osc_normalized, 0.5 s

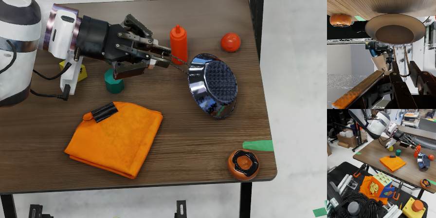R 626 -83 124, -12 -96 -26, 99 -12 0, 22. Camera 88 -87 930, 47 0 -88, 1 -100 0

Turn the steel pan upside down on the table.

[0.013, 0.106, -0.231, 0.327, -0.050, 0.005, 1.00]
